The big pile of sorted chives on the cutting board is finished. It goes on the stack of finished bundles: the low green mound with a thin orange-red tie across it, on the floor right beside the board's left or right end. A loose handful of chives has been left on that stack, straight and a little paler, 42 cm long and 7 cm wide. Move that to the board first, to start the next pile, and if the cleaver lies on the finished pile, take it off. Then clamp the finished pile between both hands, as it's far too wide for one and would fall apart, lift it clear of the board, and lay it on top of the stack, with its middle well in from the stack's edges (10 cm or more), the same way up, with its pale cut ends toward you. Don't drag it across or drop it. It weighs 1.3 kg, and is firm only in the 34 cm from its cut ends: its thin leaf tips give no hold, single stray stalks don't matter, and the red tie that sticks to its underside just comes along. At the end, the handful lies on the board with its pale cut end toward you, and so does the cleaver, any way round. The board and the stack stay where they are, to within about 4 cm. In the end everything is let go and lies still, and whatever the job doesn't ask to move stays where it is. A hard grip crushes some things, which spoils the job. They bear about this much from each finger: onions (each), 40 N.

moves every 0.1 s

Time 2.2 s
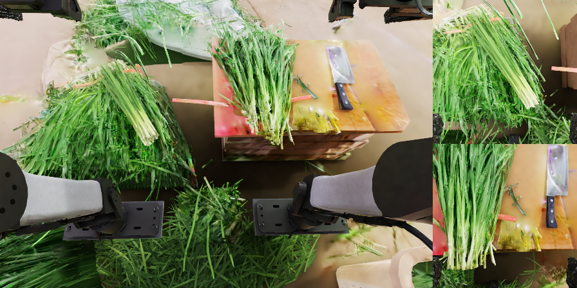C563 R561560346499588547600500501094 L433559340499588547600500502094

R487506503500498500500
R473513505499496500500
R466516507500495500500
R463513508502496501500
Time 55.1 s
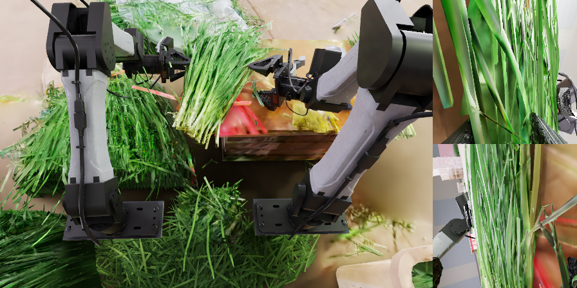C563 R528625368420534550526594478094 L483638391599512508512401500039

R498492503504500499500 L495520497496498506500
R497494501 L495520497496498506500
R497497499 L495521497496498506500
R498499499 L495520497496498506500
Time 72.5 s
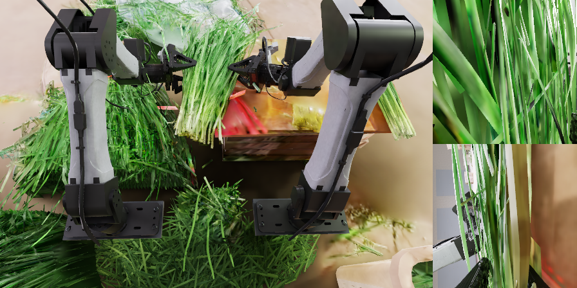C563 R513628379411527537526596493024 L486642387599510513511401493094

L499502501
hold
hold
R499498500501499500514 L499496503
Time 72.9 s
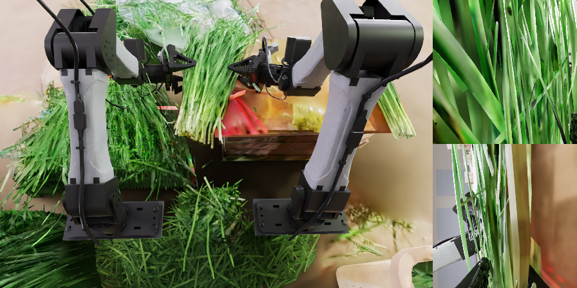C563 R513628379411527537526596493027 L485643387599510513511401493094

R499497500 L499492505500500503500
R500496500506498499508 L497485507501500504495
R502495501510498498500 L497476509503500505495
R501489503513497499506 L496471509504500506494
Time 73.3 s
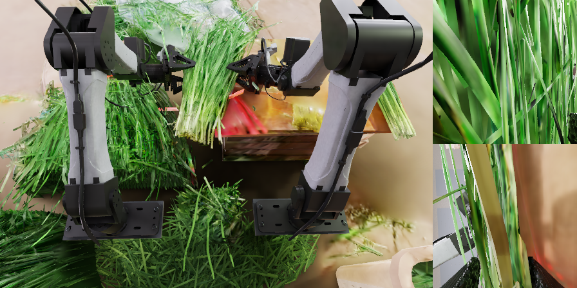C563 R513629379411528536526596491038 L485643388598512512513401495092

R501484505516496500506 L495466510504499506494
R501479506518496502496 L493455510505499506494
R502474508519496503495 L493447510506499505494
R501467509520496503494 L493439509506500505494
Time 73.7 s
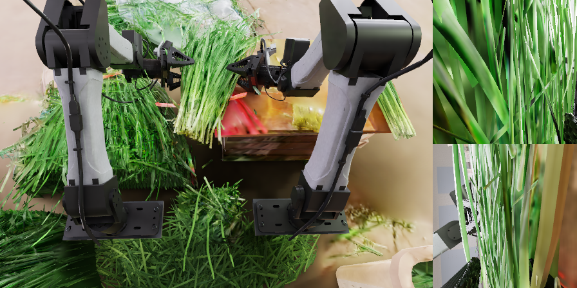C563 R512629378410527535525596491037 L483640388597521513522402498084

R500462509519497503494 L494433508508501503494
R495452510520496503495 L491427504507500501494
R495450511521496503494 L493430504508500498494
R491441512523495502494 L490424502508499496494
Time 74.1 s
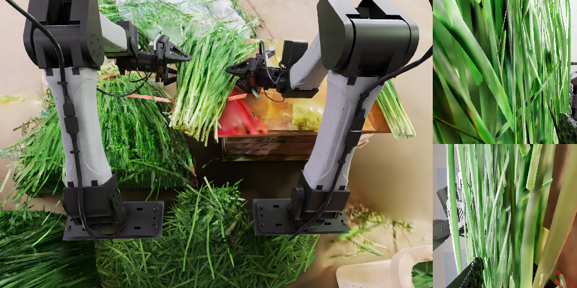C563 R511630377410527534524596488032 L480636388594531514531405502077

R481434512524493502495 L482424498509498494494
R483436512524493502494 L485428498509498493494
R476433511524491502495 L478425495511497492494
R484437514525493502495 L488429499512499491494
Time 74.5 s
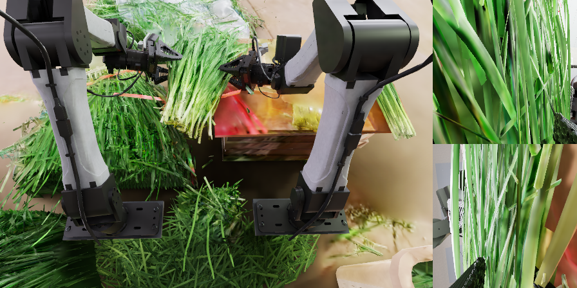C563 R505626376408527530524596486030 L473633385592534517533406508070

R490440515526495501507 L495430502514500491494
R483446515527494501500 L488434501515499492494
R472451513527492501500 L477437497515496492494
R460452513527491501500 L465439495515494492494
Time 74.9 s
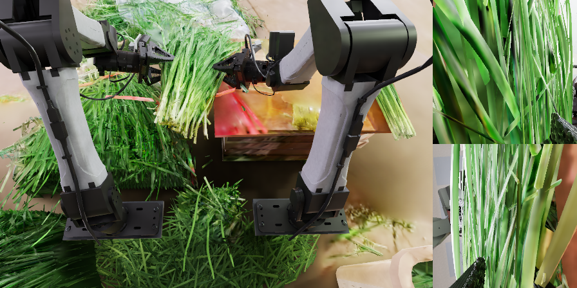C563 R500625375407528526525596486030 L467632382591534522533406511066

R454452512527490502500 L460440494515493492494
R467454515527493503500 L473441499515496492495
R468457514526493503500 L475444498514495493507
R466460513525492504500 L474448496513494494500
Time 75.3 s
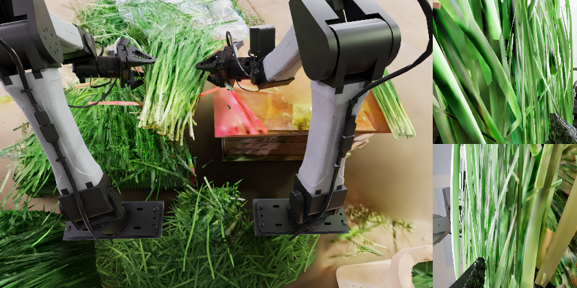C563 R490623373406529521527596489030 L456630380590533528531406512065

R458460512525490504500 L465450495513493494500
R453460512525490504500 L460450496512492495500
R464460513525493505500 L471450500512494495500
R465462513524493505500 L473453501512494495500
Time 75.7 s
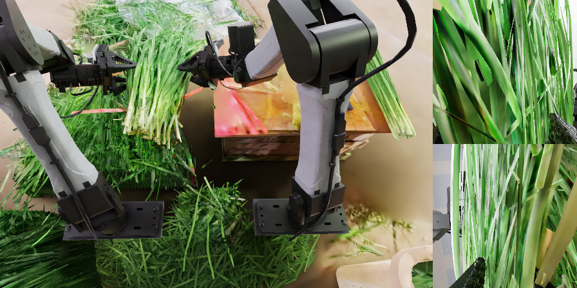C563 R476623371405529512528595491030 L442631375587533537529406515065

R464464514524493506500 L472456500511493495500
R456467514524492506500 L465461499510491495500
R452471512523492506500 L460465497510490495500
R464471513523494506500 L473466501509493495500
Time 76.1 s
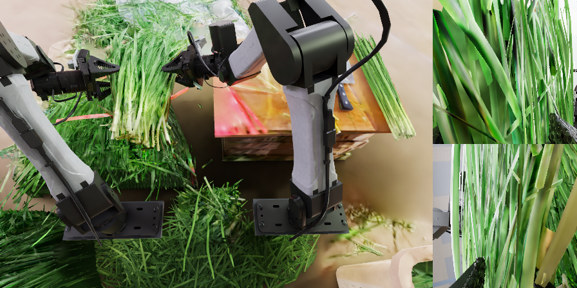C563 R465623370404528505528596495030 L430631371583534545530406516065

R466476513522495506500 L475472501508494494500
R465481514521495506500 L474479502507493494500
R471481515521496506500 L480478504507494493500
R467484513521495506500 L477483501506492493500
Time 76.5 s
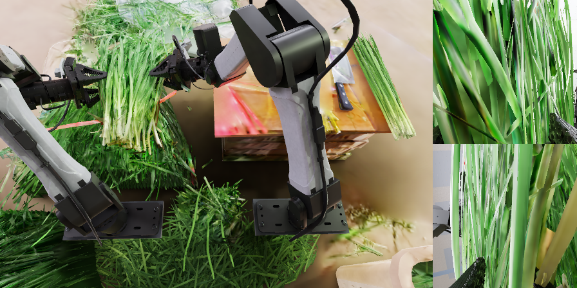C563 R456627369404528499528596496030 L422634368580534550529406518065

R465486513521494506500 L476486501506492493500
R471482516521496506500 L482481505507493493500
R468484515521495506500 L478484505507492494500
R466486515521495507500 L476486505507491494500
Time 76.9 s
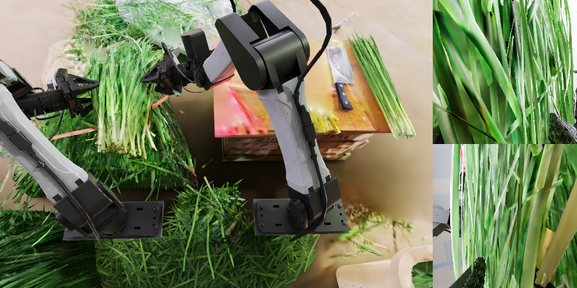C563 R450632368405529494529596496030 L416639365577534554527406521065

R470483517522496507500 L480482508508492494500
R469487515522496507500 L479487507508492494500
R470489515521497507500 L480489508508492494500
R471496517521499507500 L481495509507494495500
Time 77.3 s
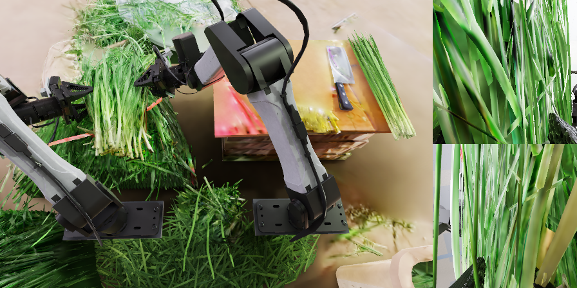C563 R443637368405528488529596497030 L409644363573533559524406523064

R471506514520501506500 L482504506506496496500
R478503512519502505500 L489502506505498496507
R482508510517503502500 L493506505503500500500
R484512508516504500500 L494509504502501503507
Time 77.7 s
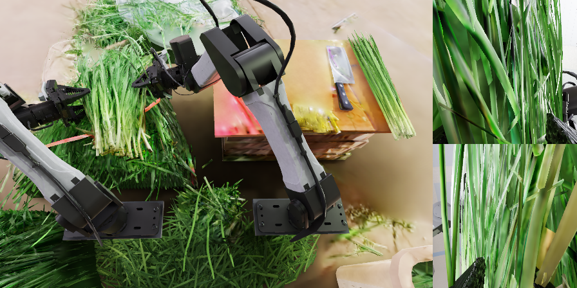C563 R441639369404526487526596498030 L406645363574527562518404521060

R485516507515504499500 L495512503502501504500
R485520506514504498500 L495514503502501505507
R486519506514505498500 L495513503502501505500
R487521505513505497500 L496514503501502506507
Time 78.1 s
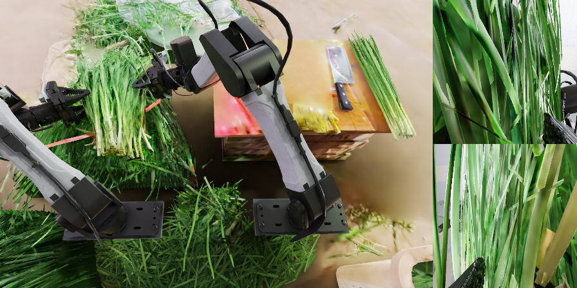C563 R441640369404525486526597498030 L406646363574526563516404521056

R488522504512505496500 L497514503500502507500
R490525503511506495500 L498514502500503507507
R491526503511506494500 L499515502500503507500
R492529502510506494500 L499516501499503507500
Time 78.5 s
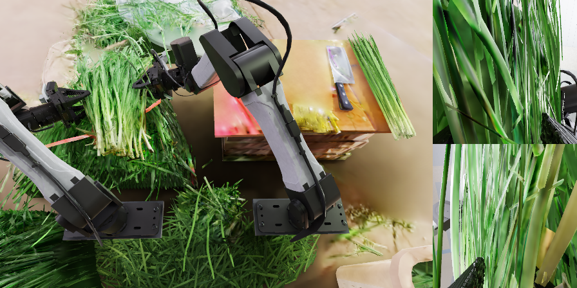C563 R441641369404525486526597498031 L406646363574525563516403521053

R493531502510506493500 L500516501499503508507
R493530502510506493500 L500516501499503507500
R492529502510506493500 L500516501499503507500
R492528502510506493500 L500515501499503507507
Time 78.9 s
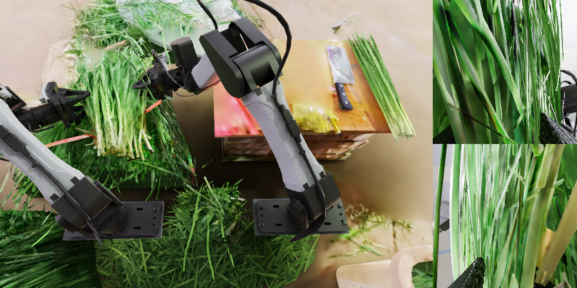C563 R441641369404525486526597498031 L406646363574526563516403521051

R492528502510506493500 L500515501499503507500
R492528502510506493500 L500515502499503507500
R492528502510506493500 L501514501499503507500
R492528502510506493500 L500514501499503506507
R492528502510506493500 L499513500499502506500
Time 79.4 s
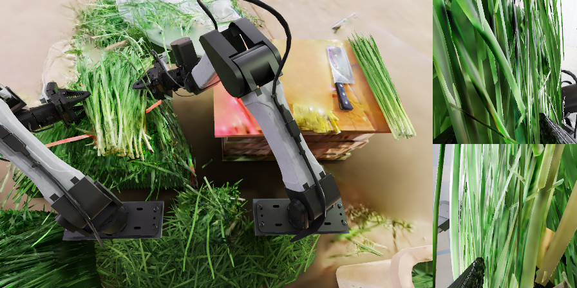C563 R441641369404525486526597497031 L406647363574526562516404521050

R492528502510506493500 L499513500499502506500
R492527502511506493500 L499513501499503506500
R492527502511506493500 L499513501499503506500
R492527502511506494500 L499513501499503506500
R492527502511506494500 L499513501499502506500
R492527502511506493500 L499513500499502506500
R492527502511506493500 L499513501499502506500
R492527502511506493500 L499513501499502506500
R500500500500500500500 L500500500500500500500
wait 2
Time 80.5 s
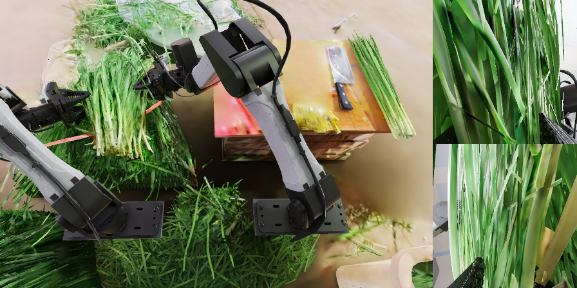C563 R441642369404526485527596495031 L406647363574526562516404521049

R498501501503500500500 L501501501
R498501501504500500507 L501501501
R498501502504501500500 L501501501
R496498502505500495519 L501501501500501501507
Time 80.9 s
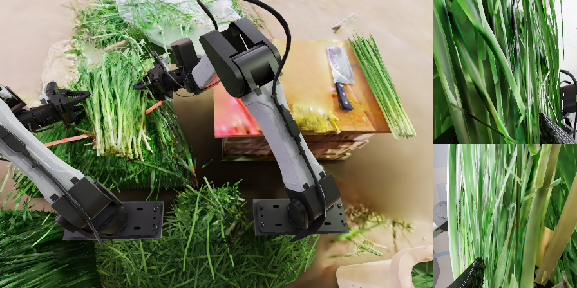C563 R442643369405527485528596493035 L406647363574526562516404521048

R494495502505500490519
R489488503508499488530 L500500501500500500507
R485479504510498487520
R487481504511499484530 L500500501500500500507
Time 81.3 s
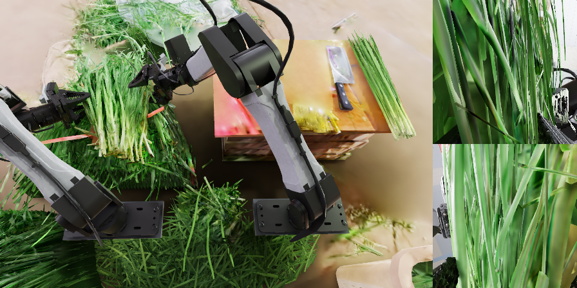C563 R440643368409539484541591492072 L406647363574526562517404521045

R489484504511499483520
R497486505511499486517 L501495502500500500523
R506490506509500489507 L503490502500500500524
R516489508508500493500 L501489500498501502534
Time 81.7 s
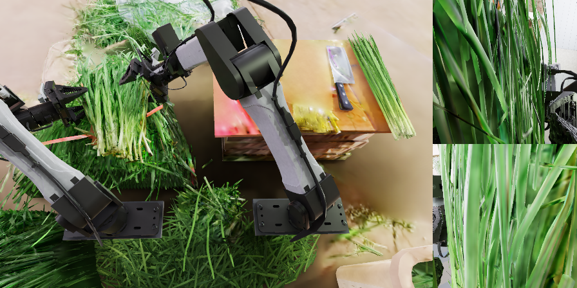C563 R438642368415551484552586498093 L406644363573523564512403521070

R525489510506501495500 L499492497497502507521
R534487512504502497500 L496494493494502511519
R541486512502502497500 L491499489492502514509
R544473515500504498500 L488502485490503516505
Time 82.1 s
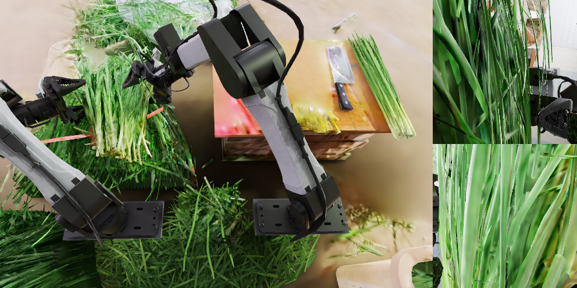C563 R443643366418555484555583503093 L406641364574527562516404522092

R543458518500504499500 L482505482488502516500
R534451518503504502500 L481505481489501515500
R521435517507502506500 L478507477488500515500
R513426512509500507500 L474508475487499516500
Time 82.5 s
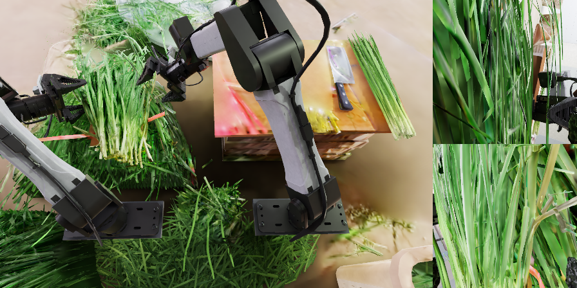C563 R453640366421559483561579495093 L406641363573534559524406525092

R510433511509500508500 L475507475487498515500
R511429509508501508500 L471490471489498512500
R514427508508501508500 L469472469491498508500
R517422506507501507500 L469453471493498505500
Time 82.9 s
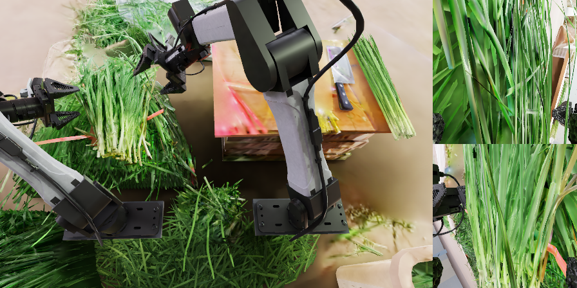C563 R455625364422559482561579497093 L396643357567551555536414535093

R518417506507501507500 L474434477497499501500
R514432508507501508500 L488427487
R509446512508501508500 L499431493502500495500
R505459515508501509500 L506441493502499493500
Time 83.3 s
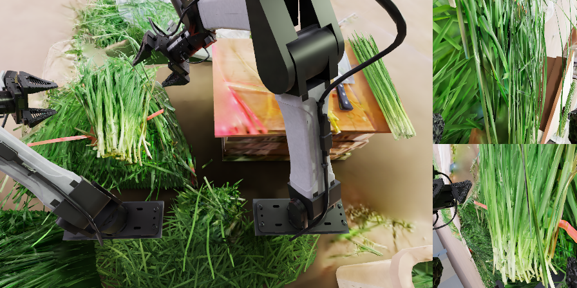C563 R458616362422560482562579496093 L388633353564556552542417537093

R503463516508501509500 L507449493502498492500
R503462518509502509500 L505452494503497492500
R502462518510502510500 L503452496504497493500
R501463517509501509500 L502453497504497494500
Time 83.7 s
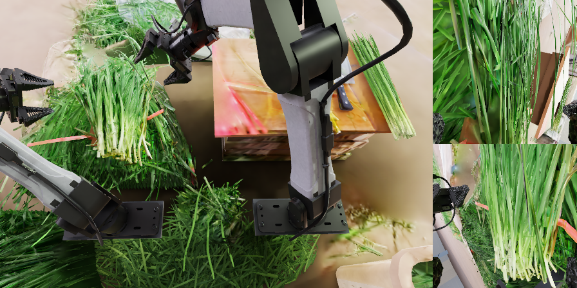C563 R460613363421559484561579496093 L388630352566556551541417538093

R498469513508500508500 L502453497504496494500
R495481508506499506500 L502454497504496494500
R496494502503499503500 L503456497504496494500
R498502500 L504457498504496495500
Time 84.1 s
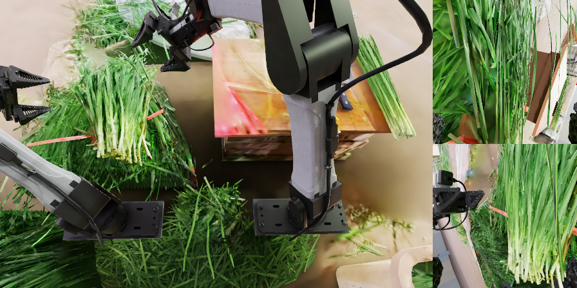C563 R459605366417555487555583501093 L388628352566556551540417538093

R499504499 L505460498504496495500
R500505499 L505461499504496495500
R500505498 L505461499504496495500
R500505498 L505461499504496494500
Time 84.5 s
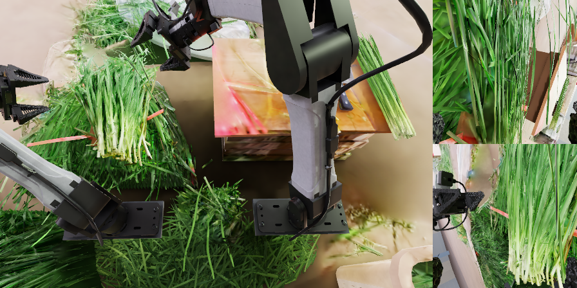C563 R459605366417554488555584502093 L388627352566556551541417538093

R500505498 L505464499504497495500
R500505498 L505472500504497494500
R501505498 L505482502503498495500
R501505499 L504491502502499496500
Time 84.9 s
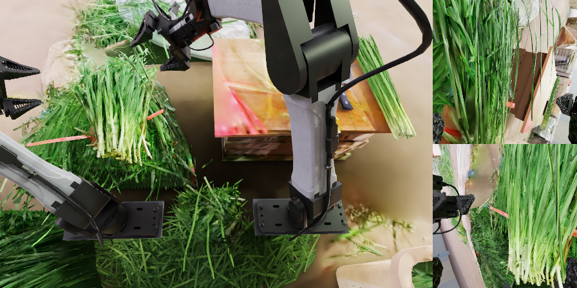C563 R459605366417555488555584502093 L388618351566552554537415537093

R501505499 L503497501
R501504499
R501504499
R501503500
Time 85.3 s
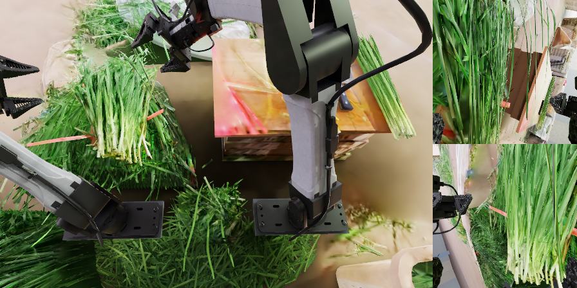C563 R459606366417555487555583501093 L389617351567550555535414536093

L500502500
L500502500
L500502500
L500502500
L500502500
hold
L500502500
L500502500
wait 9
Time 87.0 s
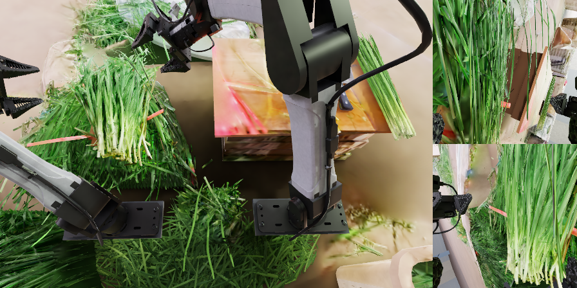C563 R459606366417555487555583501093 L389618351566551555536414536093

done
